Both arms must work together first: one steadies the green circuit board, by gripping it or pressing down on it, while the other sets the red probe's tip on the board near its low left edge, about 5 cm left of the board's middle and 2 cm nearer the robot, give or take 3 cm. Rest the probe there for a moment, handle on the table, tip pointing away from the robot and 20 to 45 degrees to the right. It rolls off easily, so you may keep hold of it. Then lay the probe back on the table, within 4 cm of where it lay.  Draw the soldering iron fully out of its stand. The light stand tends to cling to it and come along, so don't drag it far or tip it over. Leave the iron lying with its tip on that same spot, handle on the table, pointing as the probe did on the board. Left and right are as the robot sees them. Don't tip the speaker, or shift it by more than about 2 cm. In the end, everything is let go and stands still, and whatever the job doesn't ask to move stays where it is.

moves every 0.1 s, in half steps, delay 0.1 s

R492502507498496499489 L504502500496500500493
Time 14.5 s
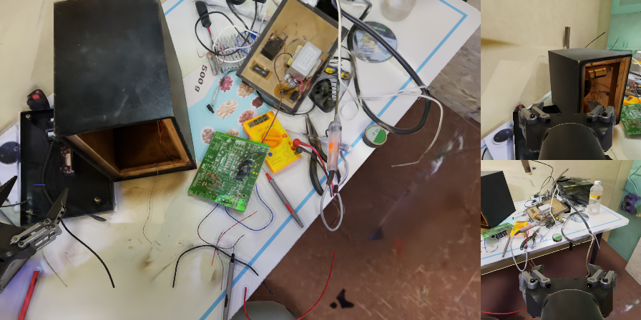C570 R608645267465558573590501543090e613613127 L416643290522528594597498478090e408651134

R480502514499492497489 L512506500490500501493
R475504516499490497492e528456516 L518502501490500501495e457470503
R475504516499490497500e529444514 L521502500491500500500e450460499
R476508514498488496500 L520510498489502503500
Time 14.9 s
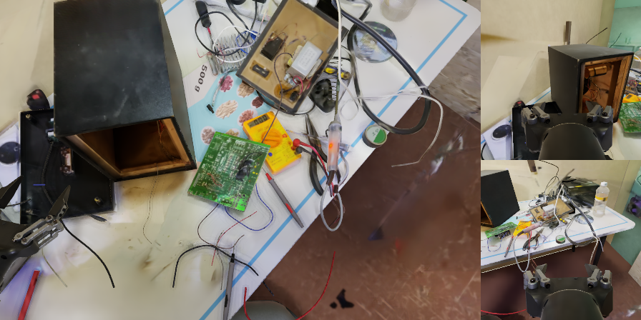C570 R604645271462559571588499548079e617608130 L418644290521534592598497479084e403648135

R477504517498488496500 L517508498489502503500
R478504518497490498500e527464525 L518504501490500501500e443450507
R485504510e517460514 L513504498493500500500e450446499
R488504509499494497489 L514506496493502500493
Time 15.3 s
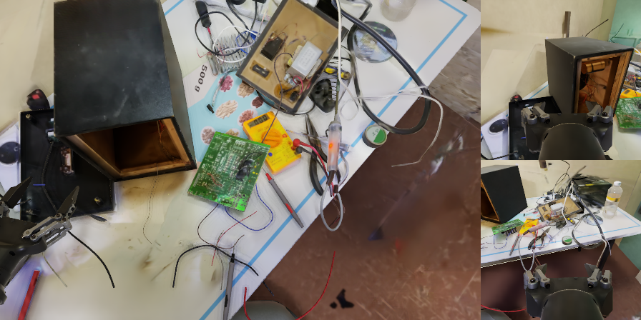C570 R600646274458561567584499554079e622602135 L421646290521541589598496479084e394640137

R481502512499492497489 L513508498490500501493
R477502517498490496493 L516504500490500501495e446444518
R478504518498490496500e524468530 L519506499489502503500e445438519
R478504518499490497500e522464531 L515508497489502503500
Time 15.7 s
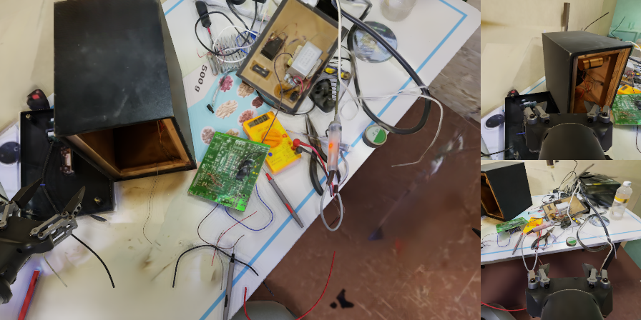C570 R594646277454562563579497561068e626598140 L424647289520548585598495480077e384630140

R479506516499490497500 L515506497490500501500
R479504516499490497500 L516504500490500501500e458448529
R487500511499494497500 L512502500494502503500e463448520
R487500511499494497489 L510504499494502503493
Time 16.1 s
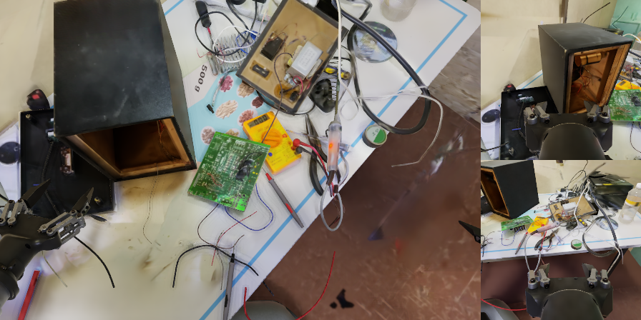C570 R591647280451563560576496565067e630594146 L426648289520554582598494480076e377622146

R482504515498492496489e517480531 L513508498490500501493
R477504517498490496492e519478536 L516504500490500501495e466452536
R477502517499490497500 L518504501490500501500e464440539
R478502518499490497500 L514508499489500503500
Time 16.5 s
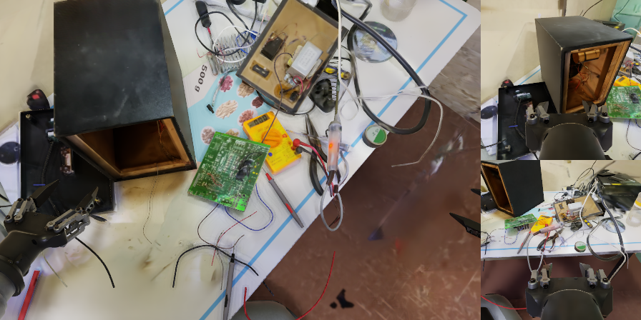C570 R586648283449565556572496570057e633593152 L428650289519559578598493481071e372615151

R478504518499490497500 L514506499490500501500
R478504518499490497500 L516504500490502501500e475452539
R487502511499494497500 L512502500493502500500e481452529
R487502511499494497489 L506506501492500502492
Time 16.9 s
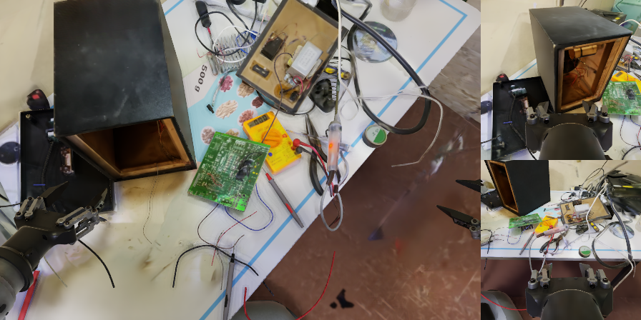C570 R582648286446566553566494575055e636592159 L432651289519565573598492481070e367606160

R483502513498492496489 L509508500490498501492
R477502517497490498493 L512504502490498501495
R478502518499490497500 L512504502490498501500
R481504517499490497500 L512504502492500502500
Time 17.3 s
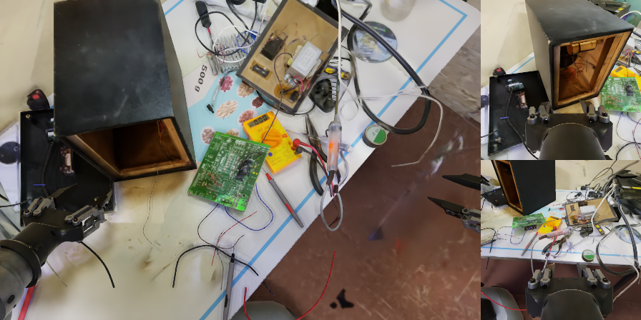C570 R578648289445568548562494579047e638592165 L434653288518571569598491483064e364601166

R479504516499490497500 L512504502492500502500
R480504519499490497500 L511504504491500500500e491466543
R486502513499494497500 L508500507
R486502513499494497489 L510504503493498500492
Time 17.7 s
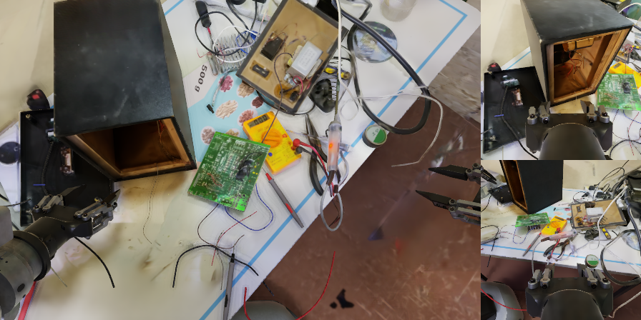C570 R574649292443569544556494583047e640592173 L437653289518574565598490483064e363595175

R482502515499492497489 L516506500490496501492
R478502518498490496493 L519504504490498501495
R481504517498490496500 L519504504490498501500
R478502518499490497500 L518504505491498500500
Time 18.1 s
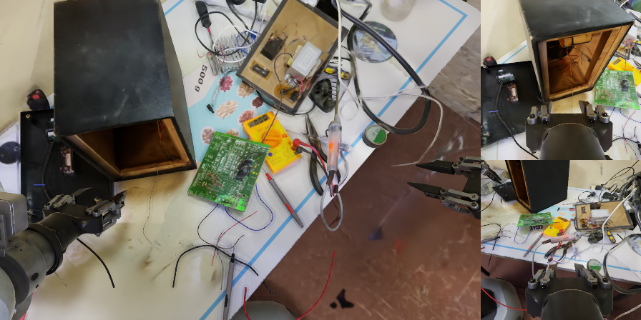C570 R569650295441571539550494586036e641592180 L441655288517579559599489487057e362591184

R478502518499490497500 L520504505491500500500
R478502518499490497500 L518504505490498501500
R488500514499494497500 L510500506
R489500512499494497489 L512500507497498501493
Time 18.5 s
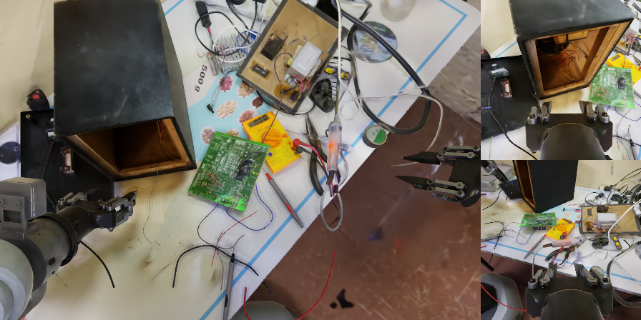C570 R565650298440572534544494590035e641592189 L445656288516583553599488488056e363586194

R482502515499492497489 L520504505494494499493
R478502518499492497493 L528504504494496499495
R481500517499492497500 L528504504494496499500
R481500517499490497500 L526506503494496499500e514464547
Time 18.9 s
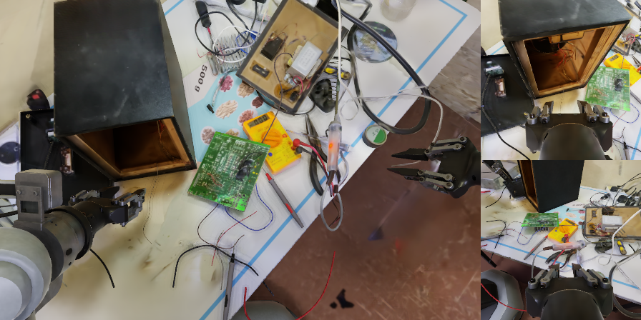C570 R561651300439574530539494592026e641592195 L450657289516585550599487492050e365582202

R478500518499490497500 L527506506496496500500e517464547
R478500518501492498500 L525506505493494500500
R481500517501492498500 L521506503493496500500
R482500515499492497490 L522502506498496499495
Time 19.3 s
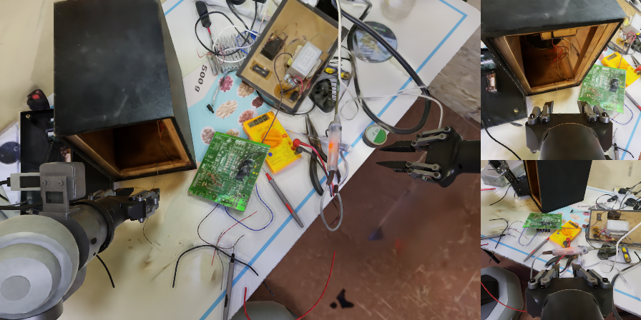C570 R556652304439575525531494595024e639592204 L456658289514587547599486496049e368576212

R478502515499492497490 L525502505498494499495
R478502515499492497493 L529504502497494498500
R478504515499492497500 L529504505
R478504515499492497500 L528504504498496499500
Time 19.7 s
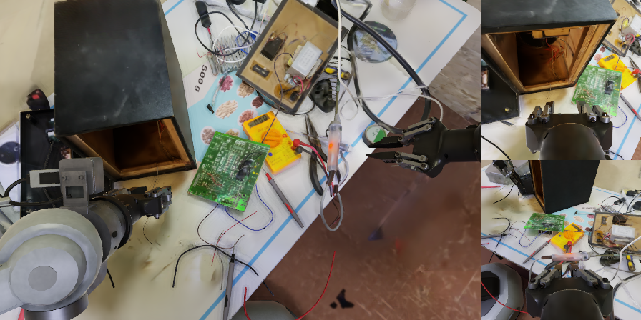C570 R552652306439576522526494596016e638592210 L461659290514588546599485500046e372573219

R477504512498490499500 L528504504498494499500
R477504512499490497500e488484537 L528504504498494499500
R480504514499492497500e487484534 L526504503497494498500e517508535
R477504512499492497493 L528502504497494498495e515514534
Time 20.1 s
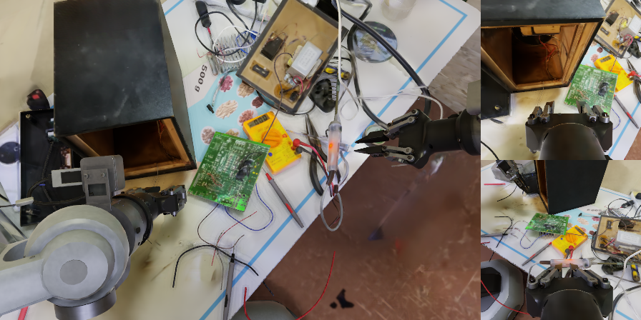C570 R546653309439577516519494598015e635591219 L467660290512588545599484505045e376571227

R476506509499494497493 L529502505499494497495
R474506508499492497500 L529504505499494497500
R476506509499492497500 L529506502497494498500
R476506509499492497500 L529504505
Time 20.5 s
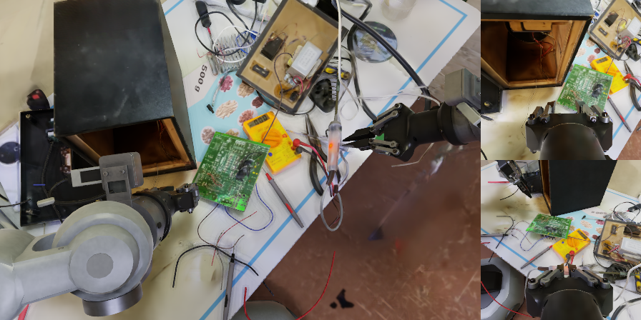C570 R541654310439578513514495599009e633590224 L473660291512589545598482509042e380573233

R475506507498492499500 L529502505498496499500e521518532
R474506508498492499500 L528504504498494499500e519524532
R477508508499494497500 L530504503498494496500
R476510505499494497500e485486526 L529504502498494496494
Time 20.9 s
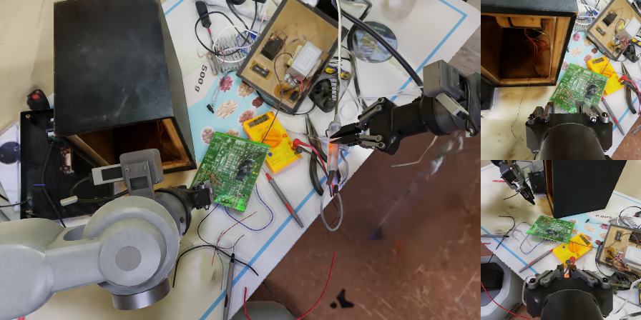C570 R536655312439579509508495600009e630589231 L479661292512589544597481513042e385574240

R475510504499494497500e483486525 L528502504498494499494
R476508505499494497500 L529504505498494499500
R475506504499494497500 L529504505498494496500e523528529
R475508504499494497500 L528504504497494498500e521534528
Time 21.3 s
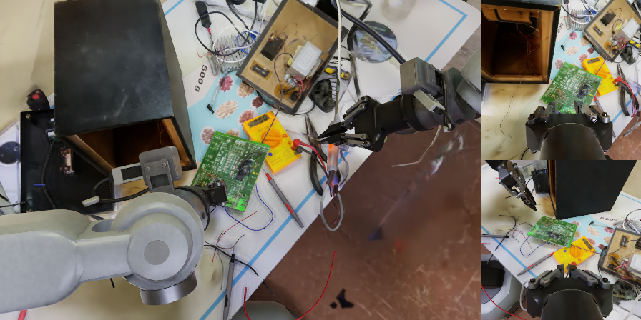C570 R531657312440580506504496600009e627588236 L484662292511590543597480517036e390575246

R473508503498492499500 L532504504497494498500
R476510502498494499500 L532502504499494497500
R477512503499494497500 L528502504499494497500
R476512502499494497500 L527506501497494498495e524524523
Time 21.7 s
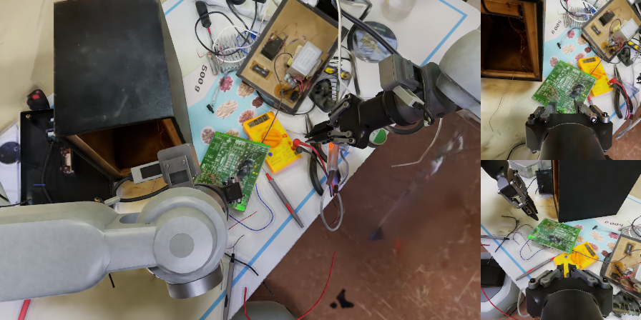C570 R525658313441581502499496600009e623587241 L490662293510590543595479522036e395579251

R475510500499494497500 L528506504497494498495e526530524
R476510498e482488520 L530508503498494499500
R475510500498494499500e481488521 L529506505498494499500
R475508500499494497500 L529506505497494498500
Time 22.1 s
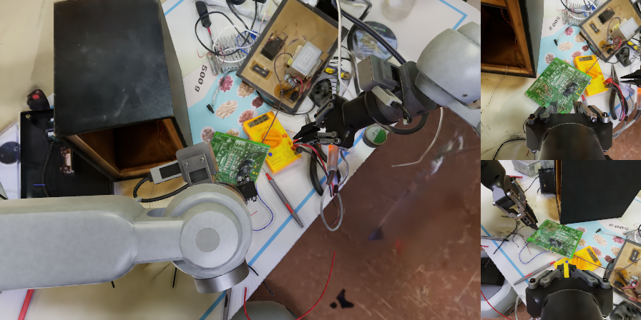C570 R520660313442581499494497600009e620586245 L496664293509591541594479526032e401583256

R474508501499494497500 L528506504497492498500
R474510501 L529508502499492497500e528526520
R477510500498496499500 L527508501498494499500e525530517
R478512499498494499500 L527512501497494498500
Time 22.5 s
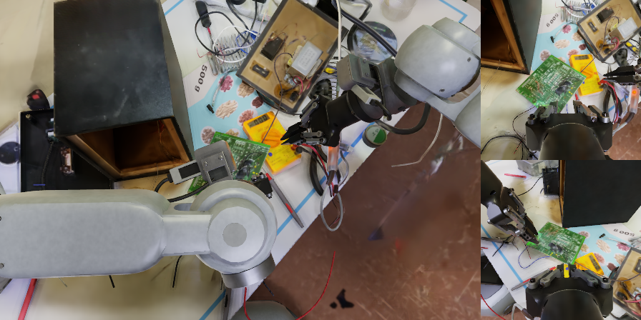C570 R515661313443582497491497600009e616586249 L501665294508591540593478531032e407585260

R475510500499494497500 L525514505498494499500
R475512500499494497500 L524518502498492499500
R475510500 L522520501498492499500
R475512500499496497500 L521520500497492501500
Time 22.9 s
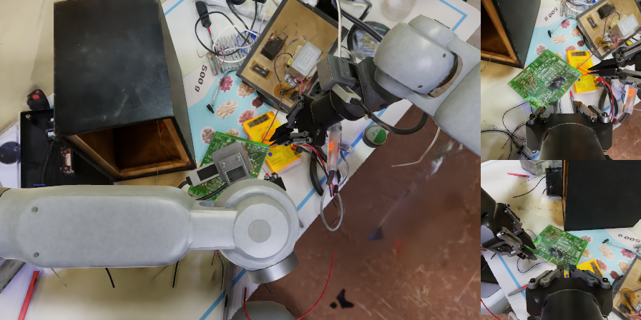C570 R509663313444583494487498599009e611586253 L507668294507591540591477536032e413588263

R473512499499494497500e475490520 L520520502497492501500
R473512499498494499500 L522520501497494501500e530526512
R480508502498496499500 L520518502497494501500e526526510
R480508502501496498491 L521520500497492498500
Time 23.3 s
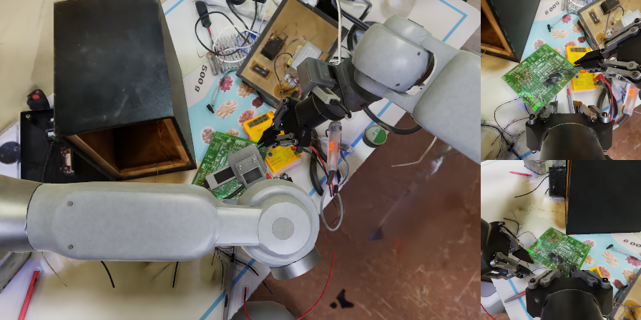C570 R504665313445583492483499599009e607585257 L511672294505592538589479541032e418592265

R479512500500496500491 L517522503498492499500
R482514499 L516526500499492502500
R484514500498498499500 L514528499497492501500
R482512499 L513526498497494501500
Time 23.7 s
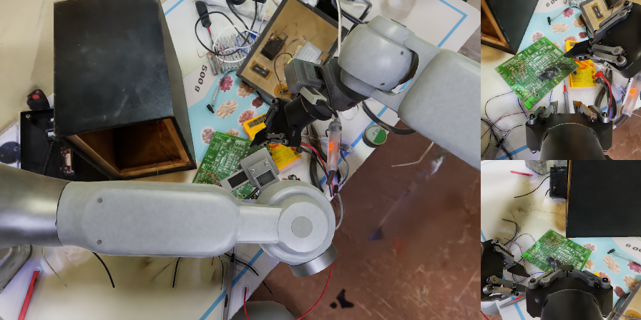C570 R500667312446583490481499598000e604586259 L515676294503593537586479546032e424595267

R484512500 L511522501499494502500
R487512499501498498500 L513520501499496502500
R487510499 L510520499497494501500
R488508500 L507518500
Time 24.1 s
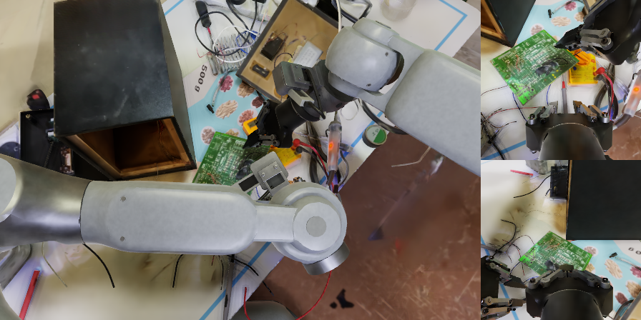C570 R496669312446584489479499598000e601587261 L517680294501593537585480549032e428597268

R493508500498500499500 L507516500499496502500
R493510500 L504508500
R493512500
R494512499
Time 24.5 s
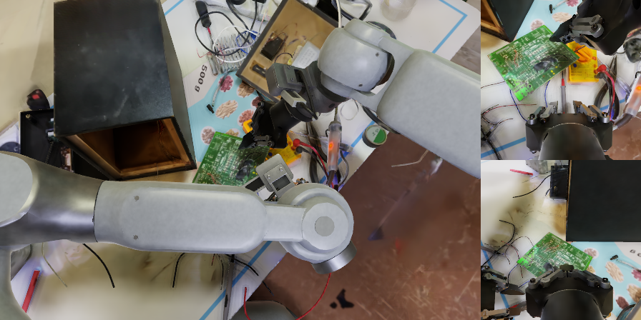C570 R495671312446584489479499598000e599587262 L518682294500593536584480551032e430598269

R494512499e491494504
R494510499e491494504
R495508501
R495506501
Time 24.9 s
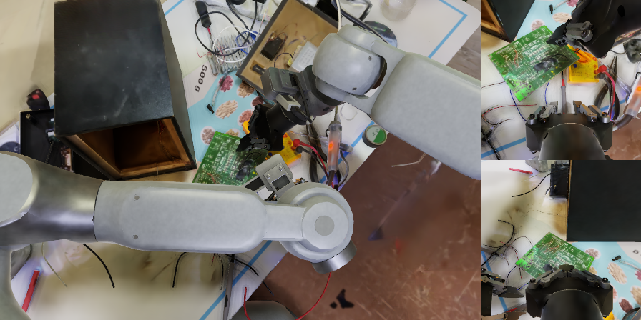C570 R493672312447584489479500598000e598587263 L518682294500593536584480551032e430598269

R496508500
R494510499
R493510500
R494510499
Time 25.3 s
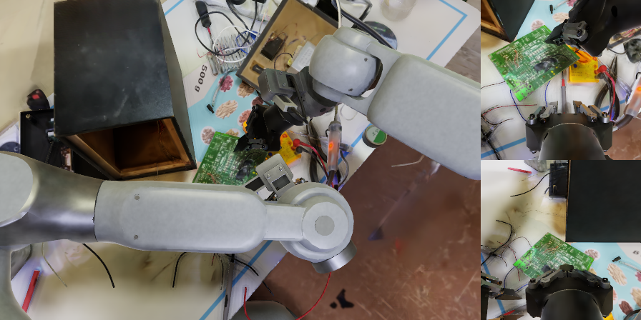C570 R492673312447584489479500598000e597588264 L518682294500593536584480551032e430598269

R496510500
R494510499
R496508500
R497504501
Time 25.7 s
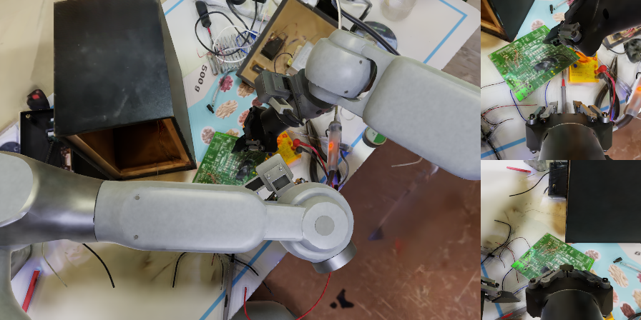C570 R491675312447584489479500598000e597588264 L518682294500593536584480551032e430598269

hold
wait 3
R501508498 L499506502
R502512497 L499508502
R502514497 L500510500502498501500
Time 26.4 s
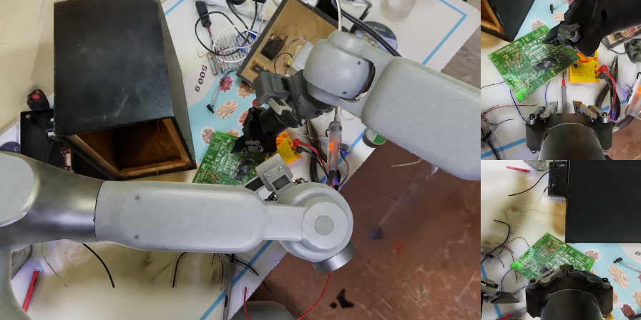C570 R491676312446584489479500598000e596589264 L518683294499593536584481551032e430598269

R504512498 L502508501
R504512498 L502508501
R504510498 L501506503
R503506499 L502504501
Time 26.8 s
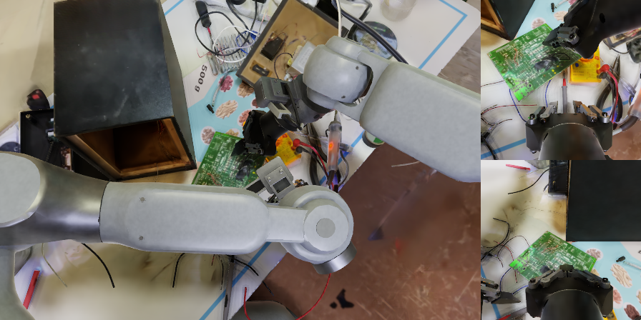C570 R491678311446584489479500598000e596590264 L518684294499593537583481552032e431599269

R503506499 L502506501501500503500
R503508499 L501508503
R504510500 L499508502
R503508502 L499508502502498501500
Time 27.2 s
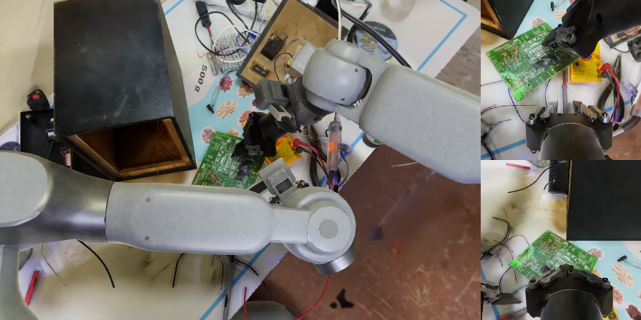C570 R491680311446584489479500598000e596591264 L518686295497593537583482552032e432599269

R503508502 L501508503
R502506501 L502506501
R502508501 L501506503
R502510501 L501508503
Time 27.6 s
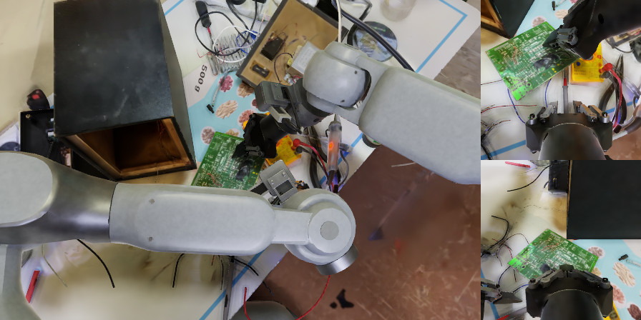C570 R492681311446584489479500598000e596591264 L518687295497593538583482552032e433600269

R502510501 L501508503
R500504500 L501504503502500501468
R502504501 L501500503502500501468
R503504499 L500500500500500500481
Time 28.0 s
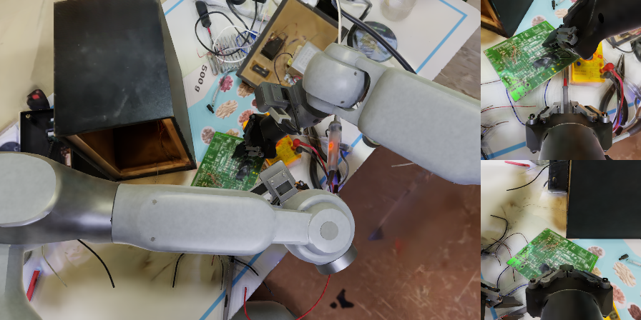C570 R492681311446584489479500598000e596591264 L518688295496592538583482552011e433600269

R503504499 L500500500500500500489
R503504499 L500498500500500500489
R503504499 L499498502500500500489
R503504499
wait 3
R501504498
R501506498
R503506499
R503506499
R501506498
R503506499
R503506499
R503506499
R503506499
R503506499
R503506499
R503506499
R503506499
R503506499
R503506499
R503506499 L511484485
R503506499 L520466470
R503506499 L520448456502506497490
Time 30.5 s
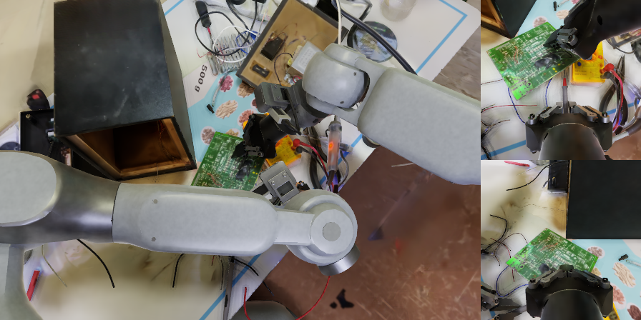C570 R491681312446583489479499598000e596592264 L519685293496592538583482553011e433598269

R503506499 L507442451503510495490
R503506499 L481446452505520496490
R503506499 L464452454505530499490
R504506498 L455472463505536503490
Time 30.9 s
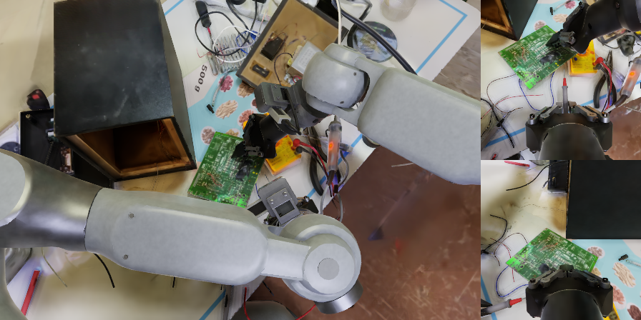C570 R491681312446583489479499598000e596592264 L515674283504591541590479538011e425592267

R504506498 L454488471506538506490
R503506499 L449498476507538508490
R503506499 L449500476507538508490
R504506498 L446500478505538507490
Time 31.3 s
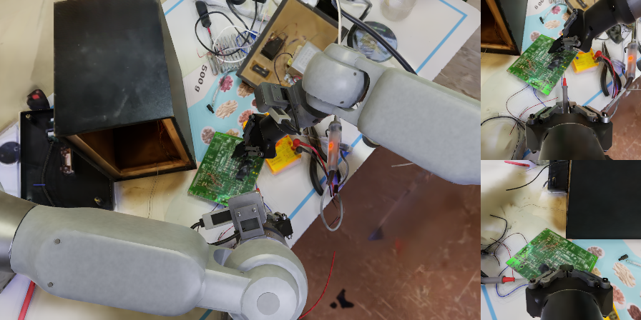C570 R491681312446583489479499598000e596592264 L506672280510590543597482514011e412588262

R504506498 L442502481504538509490e426460456
R503506499 L439504486506536510490e426456448
R503506499 L434506490506536510490
R504506498 L430512494504534509490
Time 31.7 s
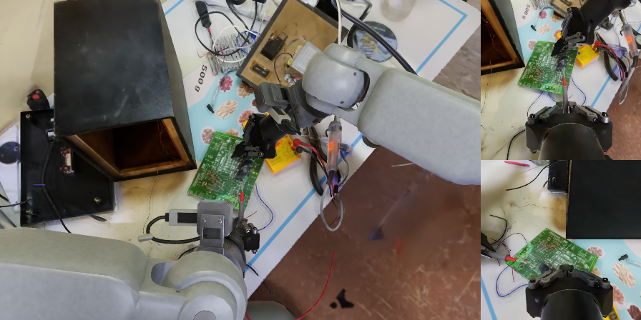C570 R491681312446583489479499598000e596592264 L494673278516589543598489485011e396582252

R504506498 L428514500505534507490
R503506499 L453510498501520505490
R503506499 L451512502501516505490
R504506498 L444514509503528506490
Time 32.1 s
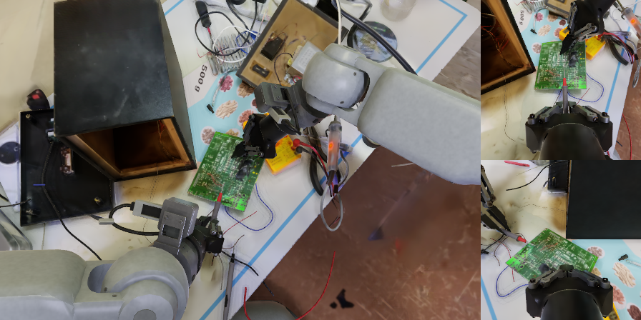C570 R491681312446583489479499598000e596592264 L483674279521588542594494466011e382581238

R504506498 L443516507501520505490
R503506499 L454520508502514504490
R503506499 L461524508502514504490
R504506498 L462526506500510504490e485490470
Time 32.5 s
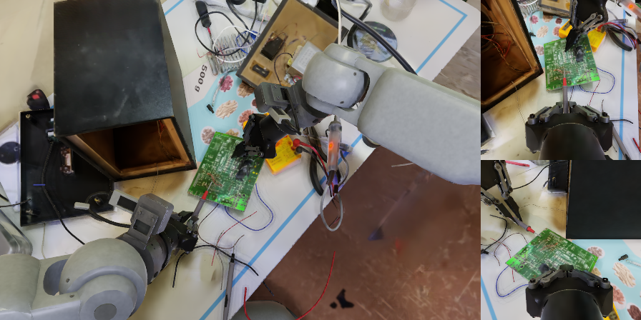C570 R491681312446583489479499598000e596592264 L472678282524588541588498452011e374581226

R504506498 L473520503499508502490e492484482
R503506499 L482518503
R503506499 L490522501
R504506498 L496520500
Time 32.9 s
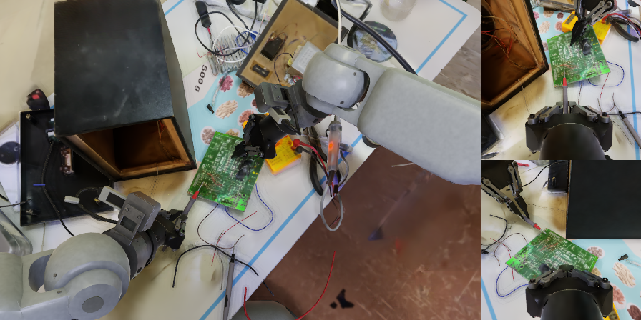C570 R491681312446583489479499598000e596592264 L469681283525588541586499450011e372580223

R504506498 L497520498
R503506499 L498518499e509488512
R503506499 L499514497e509482512
R504506498 L498512499
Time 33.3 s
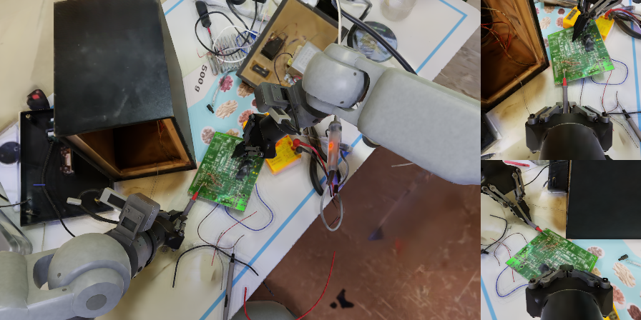C570 R491681312446583489479499598000e596592264 L468684283525588540587499450011e373580224

R504506498 L499514497
R503506499 L500510496
R503506499 L502506497
R504506498 L502504497
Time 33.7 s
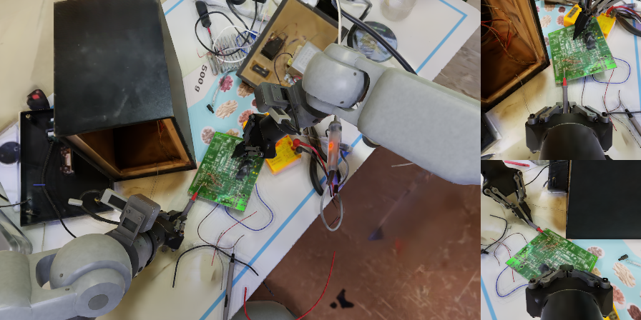C570 R491681312446583489479499598000e596592264 L468686283524588541587499450011e373580225

R504506498 L502504497
R503506499 L502504497
R503506499 L502504497
R504506498 L502504497
R504506498 L500504496
R504506498 L500504496
R503506499 L500504496
R503506499 L499502497
R504506498 L499502497
R504506498 L499502497
R504506498
R503506499
R503506499
R504506498
R504506498 L501502498
R504506498 L501504498
R504506498 L501504498
R504506498
R504506498
R504506498
R504506498
R504506498
R504500498 L502490497
R504496498 L505478496
R503492499 L508468498e504474500
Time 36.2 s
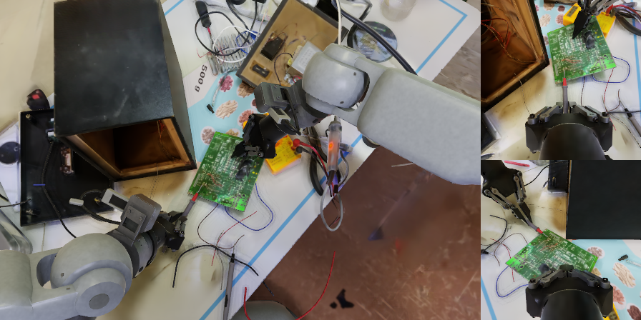C570 R491681312446584489479499598000e596591264 L468685281524589539586498450011e374578225

R503488499 L509462505e506470501
R502484501 L509464505
R508476502 L514472503503494499490
R513470505503500502500 L521478503503492499490
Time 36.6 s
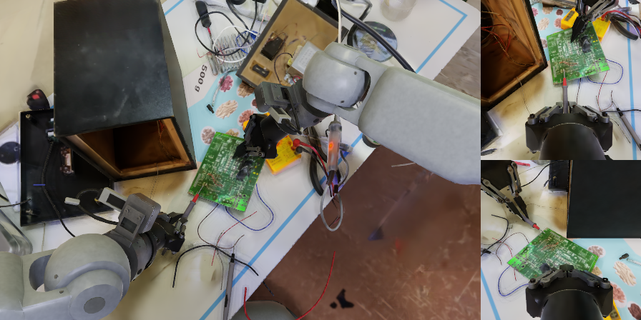C570 R493680311447584488479500598000e597590264 L469680281523589539588498452011e375575226

R517468507 L529480502502494497490
R516468504503502502500 L527480501502492497490
R515466506 L525482500501492498490
R515466506505502503500 L529482498501492498490
